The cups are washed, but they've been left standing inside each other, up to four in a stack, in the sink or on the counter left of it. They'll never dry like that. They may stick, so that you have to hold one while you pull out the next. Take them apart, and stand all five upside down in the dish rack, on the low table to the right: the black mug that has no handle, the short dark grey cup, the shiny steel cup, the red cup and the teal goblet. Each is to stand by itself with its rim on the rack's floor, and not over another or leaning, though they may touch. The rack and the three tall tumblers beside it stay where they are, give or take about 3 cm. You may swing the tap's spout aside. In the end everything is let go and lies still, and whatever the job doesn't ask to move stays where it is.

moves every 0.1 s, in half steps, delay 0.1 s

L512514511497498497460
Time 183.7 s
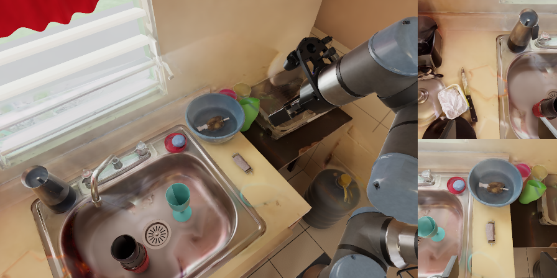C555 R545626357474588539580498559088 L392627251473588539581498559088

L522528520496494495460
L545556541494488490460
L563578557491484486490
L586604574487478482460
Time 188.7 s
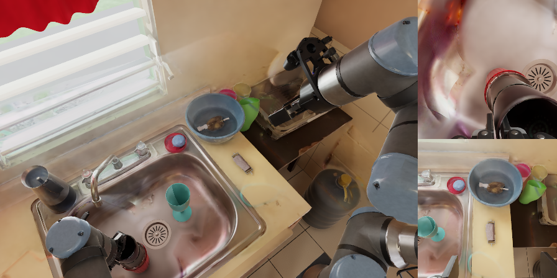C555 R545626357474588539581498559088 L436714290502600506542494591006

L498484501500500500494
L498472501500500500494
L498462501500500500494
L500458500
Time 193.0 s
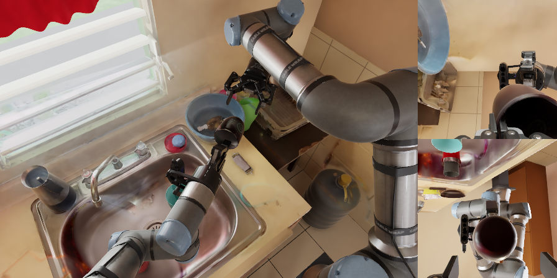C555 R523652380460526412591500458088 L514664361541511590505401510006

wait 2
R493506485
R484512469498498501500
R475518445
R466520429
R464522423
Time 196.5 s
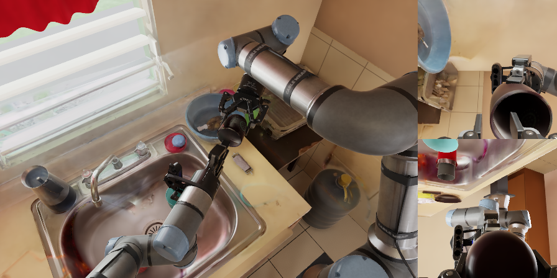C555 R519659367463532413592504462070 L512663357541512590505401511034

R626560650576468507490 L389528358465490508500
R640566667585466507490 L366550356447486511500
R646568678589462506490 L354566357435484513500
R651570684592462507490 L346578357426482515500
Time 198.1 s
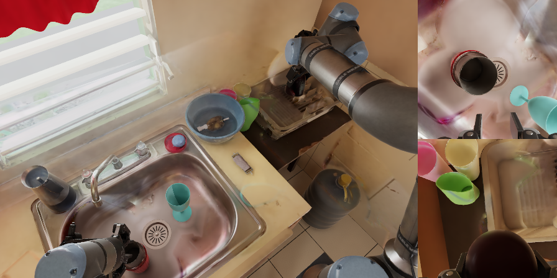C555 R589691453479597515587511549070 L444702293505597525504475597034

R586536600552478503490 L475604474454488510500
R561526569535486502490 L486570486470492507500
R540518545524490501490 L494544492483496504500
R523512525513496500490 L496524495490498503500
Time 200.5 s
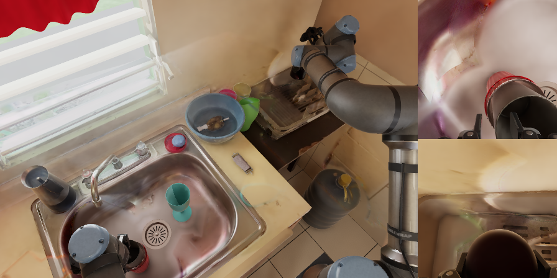C555 R605716504476591534582500558070 L439726290499600505500495600034

R518678621 L500506500
R513696578 L502504499
R507710546
R504696523
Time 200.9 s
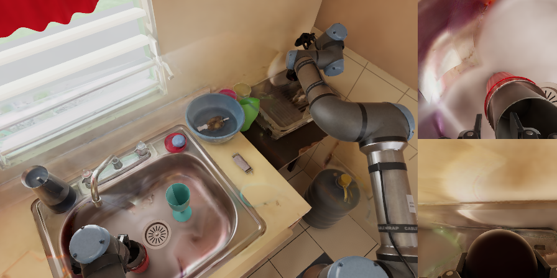C555 R607734517476591534582500558070 L439727290499600505500495600034

R503678510
R501640504
R501606502
R500576500
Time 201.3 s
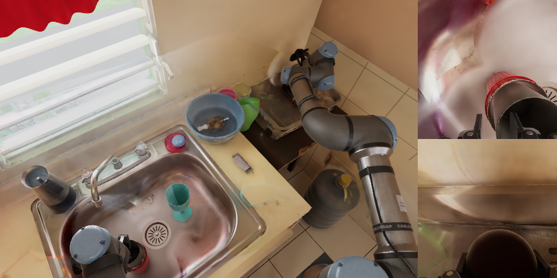C555 R607756519476591534582500558070 L439727290499600505500495600034

R500554500
R500534500
R500520500
R500512500
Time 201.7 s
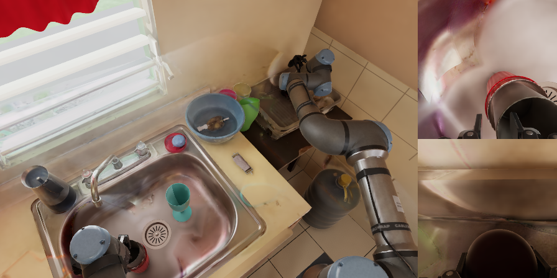C555 R607763519476591534582500558070 L439727290499600505500495600034

R500506500
hold
hold
hold
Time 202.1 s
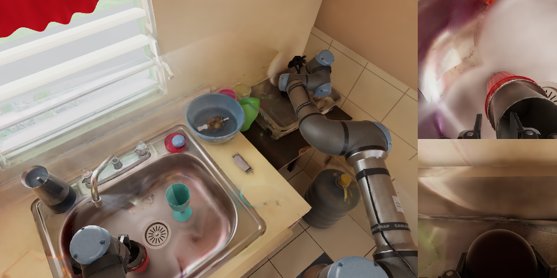C555 R607764519476591534582500558070 L439727290499600505500495600034

hold
R500500500500500500519 L498500501500500500466
R500500500500500500519 L498500501500500500466
R500500500500500500519 L498498501502500499466
R500500500500500500519
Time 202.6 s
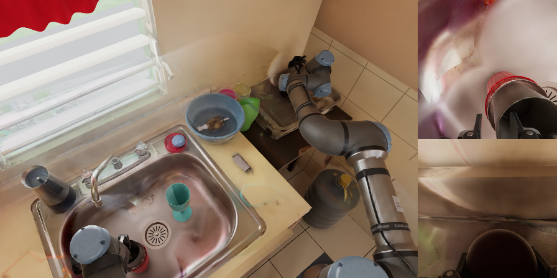C555 R607764519476591534582500558070 L439727290499600505500495600025

R502480499500500500519 L500498500500500500475
R502460499500500500507 L500498500500500500489
R503418497 L502486499500500500495
R505380496 L500472500500500500495
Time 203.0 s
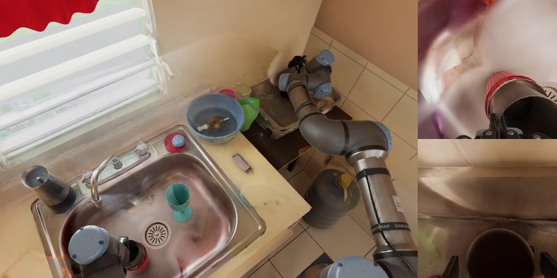C555 R607762518476591534582500558088 L439727290500600505500495600005

R503360495 L500462500500500500495
R505350493 L500456500
R503370495 L500466500
R503392495 L500476500
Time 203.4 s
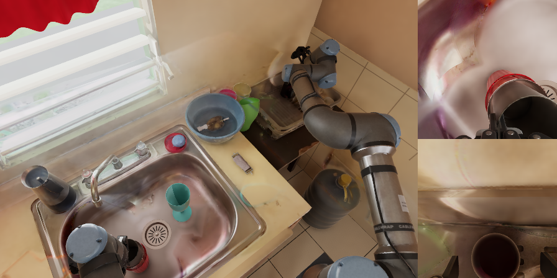C555 R607746518476591534582500558088 L439723289500600505500495600005

R502426496 L498486501
R502454499 L498494501
R502474499
R502484499
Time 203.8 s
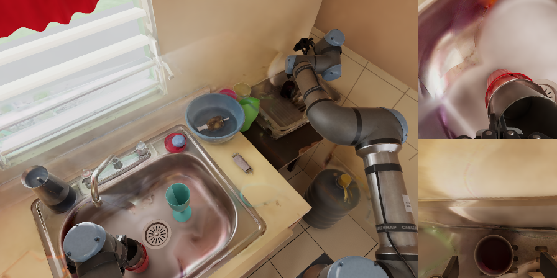C555 R608738518476591534582500558088 L439721289500600505500495600005

R500490500
R500492500
R500494500
hold
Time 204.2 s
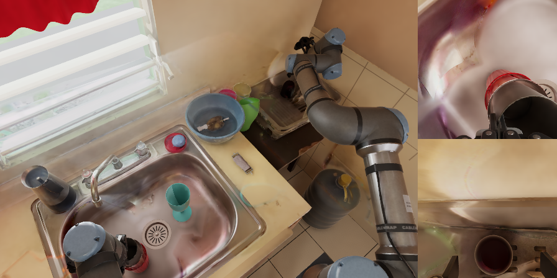C555 R608737518476591534582500558088 L439721290500600505500495600005

hold
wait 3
R486486478492504499500 L502484499
R473472455485508497500 L502468499
R455454428473514496500 L502436499
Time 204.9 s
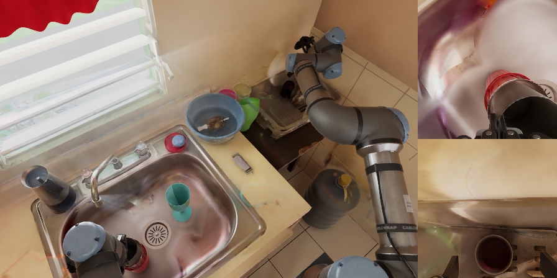C555 R607735516476591533582501557088 L439720290500600505500495600005

R441442408468516496500 L501410502
R428424383458522496500 L501378502
R416412362449524496500 L500352500
R406400344444528495500 L511336509507500499495
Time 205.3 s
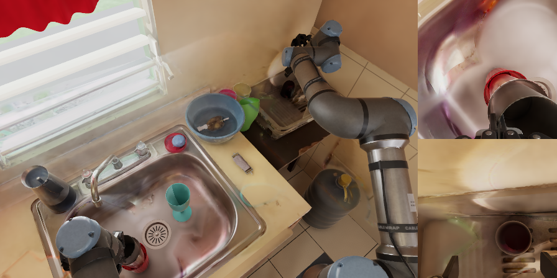C555 R600728505479596521586508550088 L439709290500600505500495600005

R400392334440530493500 L521326516513502497495
R394388327437530493500 L552342543530506493495
R395386325437532493500 L578362565546510490495
R393384323437532493500 L603394589561514485496
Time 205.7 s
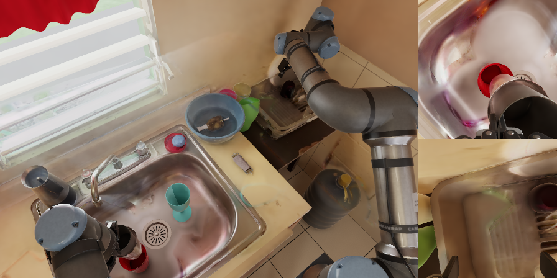C555 R589716488482598501591516538088 L441692292501599511500489599005

R393384323437532493500 L619420604571516485496
R391382323437532493500 L629440611577518483496
R391382323437532493500 L633450615580518483496
R390378326437532493500 L636454616582520483496
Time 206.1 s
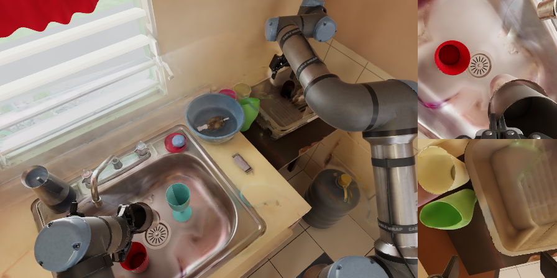C555 R575701464484595474596521518088 L456681306509591541505458591005

R390378326437532493500 L639456616582520483496
R390378326437532493500 L640456615582520483496
R390378326437532493500 L641456612581520482496
R390378326435532494500 L642458610581520482496
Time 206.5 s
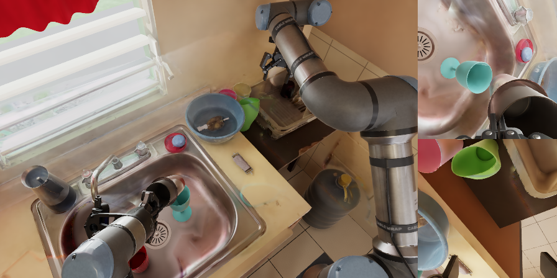C555 R563688445481587455598521501088 L470676319518574565508433574005

R392378327435532494500 L641458609583520480496
R392378327435532494500 L641458609583520480496
R392378327435532494500 L641460606583520480496
R391380330437532493500 L637460604581520482496
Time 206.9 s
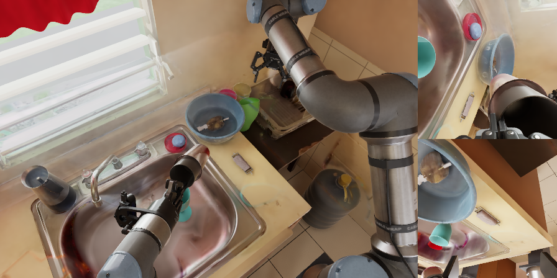C555 R548672422475571434597516481088 L488671336529542586506409542005

R391382333437530493500 L633464600577518483496
R405396353445526494500 L615470584567516486496
R419412375454522495500 L600476570557514487496
R433426395459520495500 L580480555546510490496
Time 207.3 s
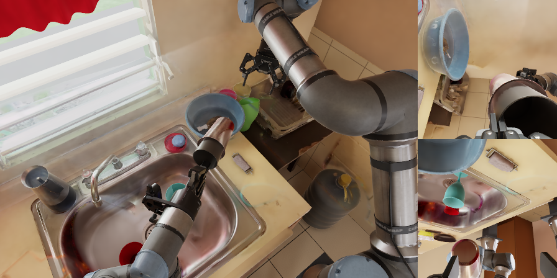C555 R536658403468554422594507466088 L503666348538512592502401512005

R440436407465518496500 L565484547539508491496
R456454432475512498500 L545488532526506494496
R471470456483508499500 L530492520517504496496
R482484476492504499500 L517496511509502498496
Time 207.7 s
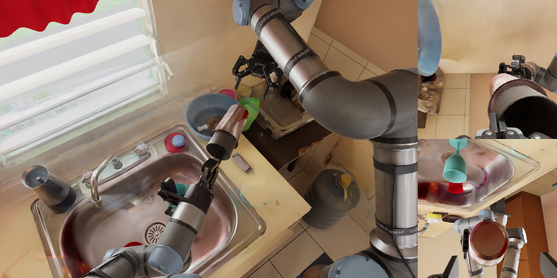C555 R530651393463543418591501459088 L510664353541497591498400497005

R493492488 L509498505
R495498494 L505498503
R497500497
hold
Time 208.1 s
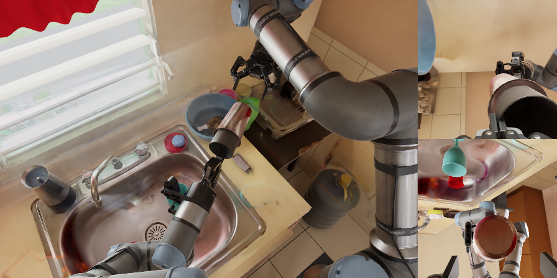C555 R529650391462542417591500459088 L511664353541495591498400496005

hold
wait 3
R493508485
R487514469
R478524448
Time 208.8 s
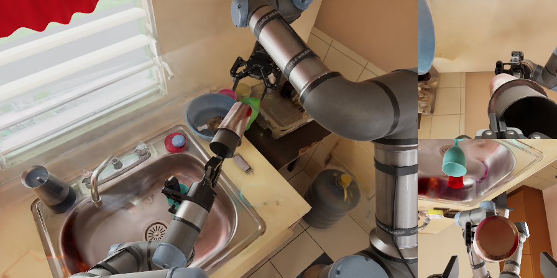C555 R528650390463542417591500459088 L511664354541495591498400496005

R470532434
R468536428
R467536426
R470532434
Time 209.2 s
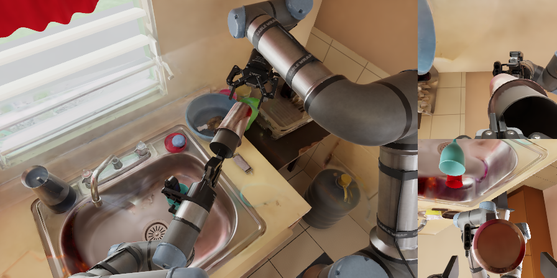C555 R524654383463542417591500459088 L511664354541495591498400496005

R474528441
R481520459
R488512473
R494506487
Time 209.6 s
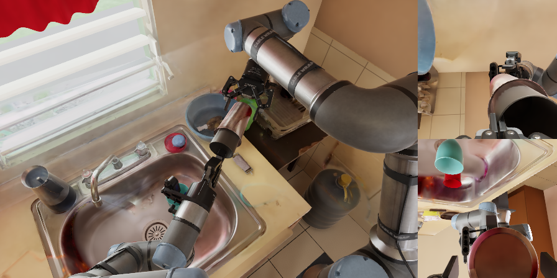C555 R522657376463542417591500459088 L511664354541495591498400496005

R498504494
R500502497
hold
R500500497500500500460
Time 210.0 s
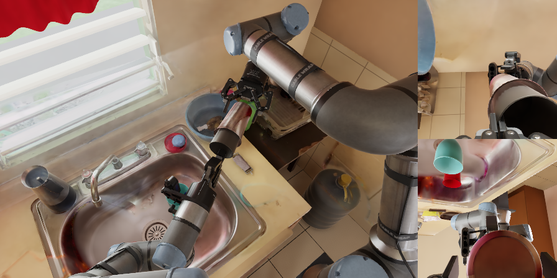C555 R521658375463542417591500459088 L511664354541495591498400496005

R499500498500500500460
R499500498500500500460
hold
R500500500500500500460
